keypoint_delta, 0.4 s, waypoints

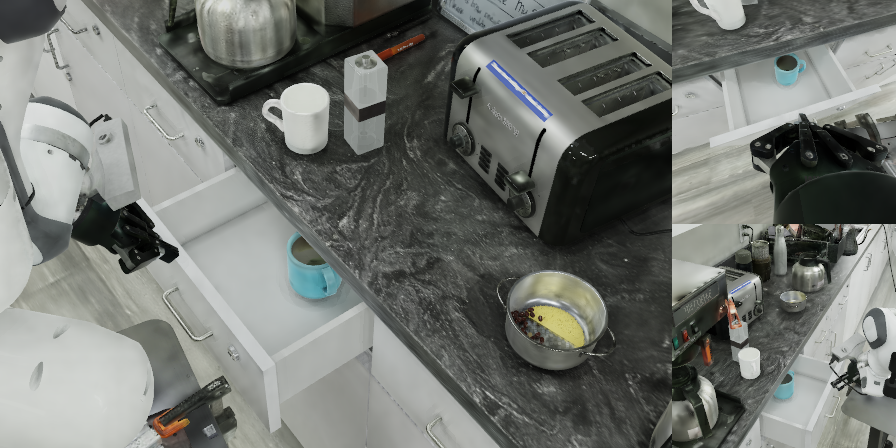R -230 894 749, 59 79 19, 28 2 -96, 0. Camera 888, 0 74 67, 100 0 0

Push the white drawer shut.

R489547476499496512505496504
